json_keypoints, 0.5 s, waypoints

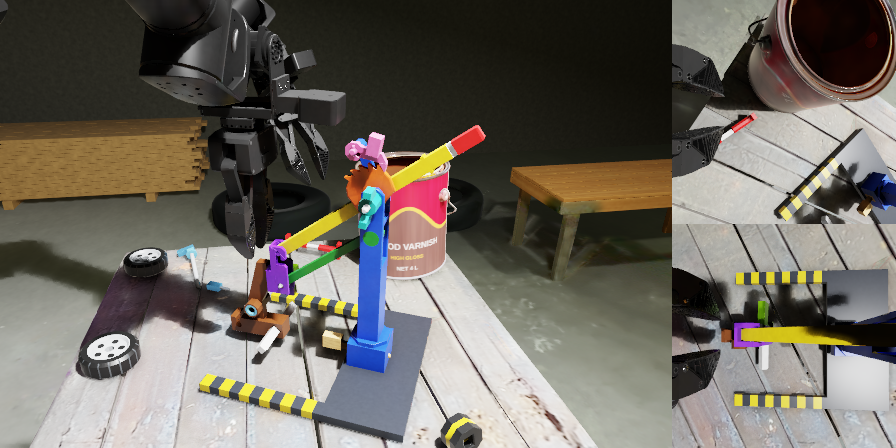R 420 25 159, 2 1 -100, -46 -89 -2, 29. L 543 325 150, 33 -38 -86, -88 -46 -13, 30. Camera 424 -588 467, 16 90 -41, 99 -17 0
{"right": {"points": [417.1, 23.7, 279.3, 431.3, 47.2, 159.8, 408.6, 3.3, 158.8]}, "left": {"points": [503.5, 371.0, 253.1, 521.4, 313.3, 146.5, 565.0, 336.4, 153.0]}}

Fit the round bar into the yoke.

{"right": {"points": [416.8, 23.7, 279.0, 431.3, 47.8, 159.6, 408.2, 3.1, 158.4]}, "left": {"points": [482.9, 407.1, 172.1, 480.9, 328.2, 78.4, 513.3, 362.7, 62.0]}}
